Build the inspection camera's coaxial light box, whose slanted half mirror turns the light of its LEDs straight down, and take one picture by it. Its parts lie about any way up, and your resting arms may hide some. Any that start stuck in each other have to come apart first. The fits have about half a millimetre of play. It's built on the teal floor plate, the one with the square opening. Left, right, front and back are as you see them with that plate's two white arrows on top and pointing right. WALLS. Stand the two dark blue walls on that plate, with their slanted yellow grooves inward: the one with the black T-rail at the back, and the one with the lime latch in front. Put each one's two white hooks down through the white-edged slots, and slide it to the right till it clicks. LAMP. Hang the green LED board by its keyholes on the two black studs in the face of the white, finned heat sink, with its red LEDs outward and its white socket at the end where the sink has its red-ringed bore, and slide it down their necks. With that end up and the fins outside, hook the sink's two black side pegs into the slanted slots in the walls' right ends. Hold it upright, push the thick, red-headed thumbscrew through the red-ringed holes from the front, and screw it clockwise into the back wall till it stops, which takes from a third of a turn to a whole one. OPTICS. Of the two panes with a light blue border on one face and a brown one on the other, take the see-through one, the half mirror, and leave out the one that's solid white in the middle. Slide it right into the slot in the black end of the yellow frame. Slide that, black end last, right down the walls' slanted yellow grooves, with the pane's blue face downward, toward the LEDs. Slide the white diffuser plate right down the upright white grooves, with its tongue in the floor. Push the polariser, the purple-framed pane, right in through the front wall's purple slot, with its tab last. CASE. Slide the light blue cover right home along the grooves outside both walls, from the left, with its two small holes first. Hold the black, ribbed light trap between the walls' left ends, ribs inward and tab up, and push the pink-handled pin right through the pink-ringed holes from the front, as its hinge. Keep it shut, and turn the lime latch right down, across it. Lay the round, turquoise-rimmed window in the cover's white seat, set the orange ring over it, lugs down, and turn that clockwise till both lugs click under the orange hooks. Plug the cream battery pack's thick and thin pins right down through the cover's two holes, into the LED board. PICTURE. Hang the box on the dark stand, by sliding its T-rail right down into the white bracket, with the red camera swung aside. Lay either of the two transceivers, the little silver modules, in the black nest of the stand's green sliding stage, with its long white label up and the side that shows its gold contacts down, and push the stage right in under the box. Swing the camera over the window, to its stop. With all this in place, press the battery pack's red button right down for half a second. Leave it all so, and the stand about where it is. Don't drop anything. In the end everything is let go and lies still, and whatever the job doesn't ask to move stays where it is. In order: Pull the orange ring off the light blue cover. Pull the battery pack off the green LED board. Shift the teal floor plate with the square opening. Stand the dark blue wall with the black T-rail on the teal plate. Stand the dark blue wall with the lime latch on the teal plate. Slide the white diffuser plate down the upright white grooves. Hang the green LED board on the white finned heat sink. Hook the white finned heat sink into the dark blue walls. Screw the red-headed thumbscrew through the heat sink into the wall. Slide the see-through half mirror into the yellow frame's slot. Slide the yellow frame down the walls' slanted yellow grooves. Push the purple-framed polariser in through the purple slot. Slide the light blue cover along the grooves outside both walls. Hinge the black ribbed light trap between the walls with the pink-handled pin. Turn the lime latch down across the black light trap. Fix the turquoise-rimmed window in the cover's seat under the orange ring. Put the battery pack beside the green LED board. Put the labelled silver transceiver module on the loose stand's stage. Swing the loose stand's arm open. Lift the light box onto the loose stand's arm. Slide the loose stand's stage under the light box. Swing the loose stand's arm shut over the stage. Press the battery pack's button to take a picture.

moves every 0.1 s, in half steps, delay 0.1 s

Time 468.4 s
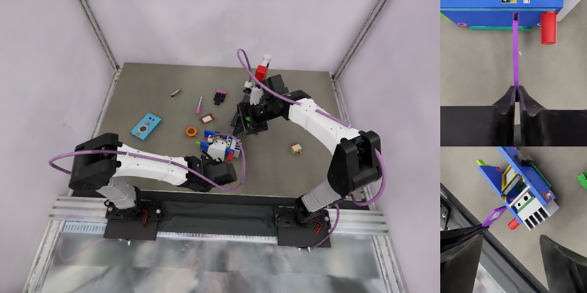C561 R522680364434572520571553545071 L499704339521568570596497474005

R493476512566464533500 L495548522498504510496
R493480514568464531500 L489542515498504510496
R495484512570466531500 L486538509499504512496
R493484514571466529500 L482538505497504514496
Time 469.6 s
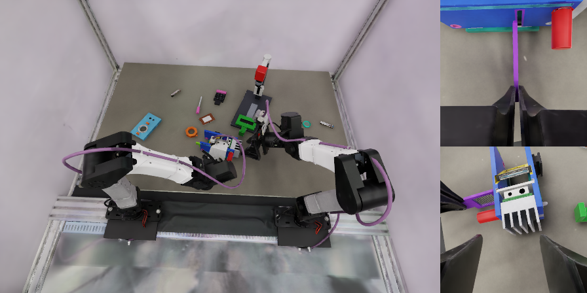C561 R526695359411538526536521591071 L498711341519570569596501472005

R493474514539486512500
R496486508535486510500
R498490504533486510500
R496488506535486510500
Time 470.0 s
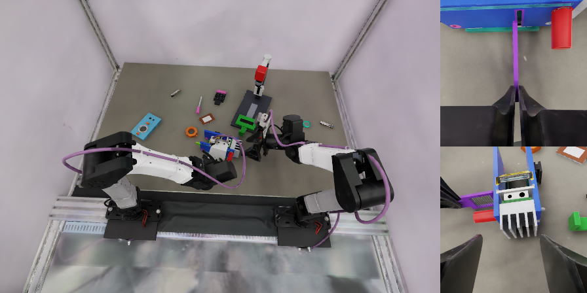C561 R527696359410534526533514594071 L498711341519570569596501472005

R496484508533488510500
R494478510528490509500
R495472512524492509500
R495470512520492507500
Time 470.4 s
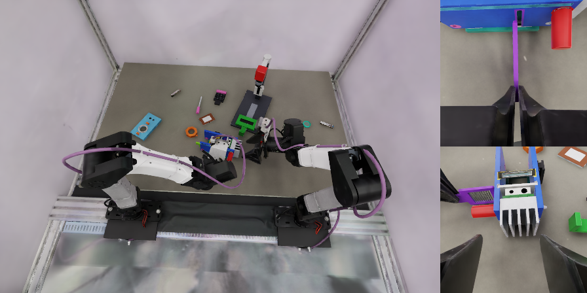C561 R527698359409531526530508595071 L498711341519570569596501472005

R494474508516494507500
R494476506512494505500
R494478506512494505500
R496480506510496506500
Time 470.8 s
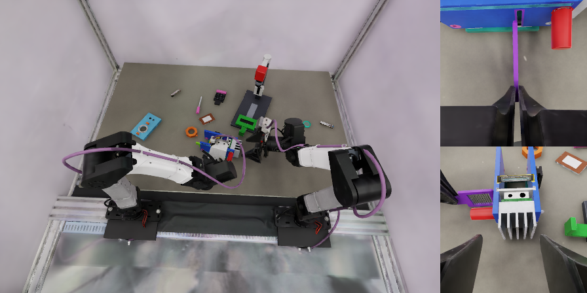C561 R527696359408529526528505596071 L498711341519570569596501472005

R496482506508496504500
R498488506506498502500
R498492504
R498494504
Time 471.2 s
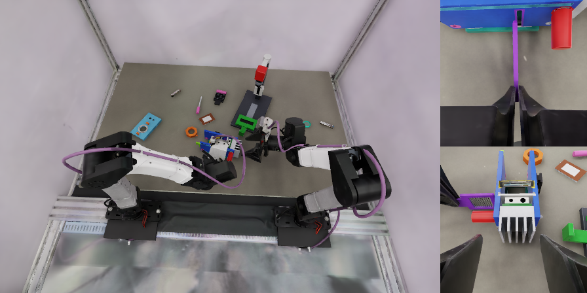C561 R526695359407527525526503596071 L498711341519570569596501472005

R500494504
R500494504
R500494504
R500494504
R500494504
R500496504
hold
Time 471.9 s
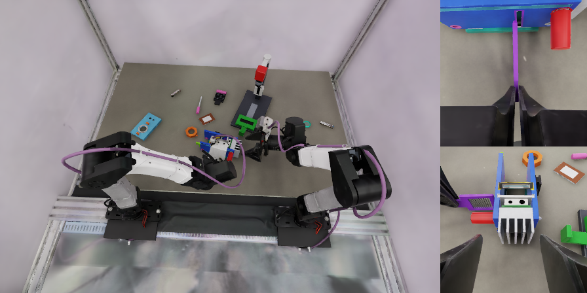C561 R526694360407526525526501596071 L498710341519570569596501472005

hold
R500504498
R500504498
hold
hold
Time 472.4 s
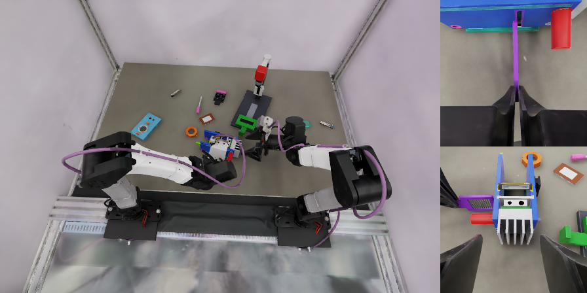C561 R526694360407526525526501596071 L498710341519570569596501472005

R496508504 L502500502
R490514508502502500500 L504498504
R487518513 L506496506500502498496
R485522519504504500500 L508494508
R481520515 L508494508
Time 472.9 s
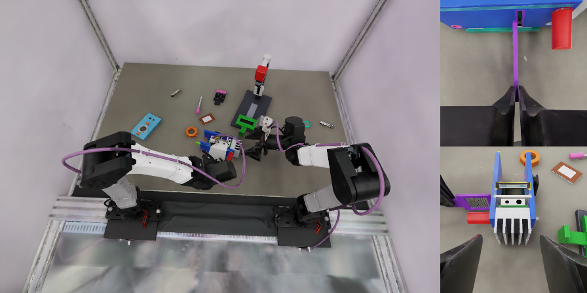C561 R526696361407527526527501596071 L498710342519570569596501472005

R478516511 L510494506
R478512509 L510494504
R482510507 L510494504
R482512507 L510494506
